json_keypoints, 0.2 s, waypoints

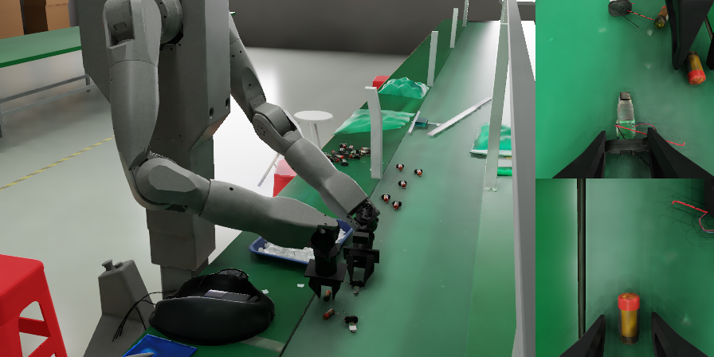R 508 -176 16, -1 26 -97, 100 2 0, 36. L 574 -85 17, 5 -84 -53, -100 -6 0, 32. Base. Camera 807 -1601 876, -29 89 -34, 95 31 0
{"right": {"points": [508.6, -207.2, 131.9, 479.9, -177.1, 15.9, 535.6, -175.8, 15.8]}, "left": {"points": [568.2, 16.3, 81.4, 548.5, -86.6, 17.6, 600.3, -83.3, 17.4]}, "base": [0.0, 0.0, 0.000]}

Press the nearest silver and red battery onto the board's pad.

{"right": {"points": [509.8, -206.7, 130.3, 480.5, -176.7, 14.4, 536.5, -175.4, 14.1]}, "left": {"points": [568.2, 16.4, 82.0, 564.6, -85.3, 17.5, 584.5, -84.0, 17.5]}}
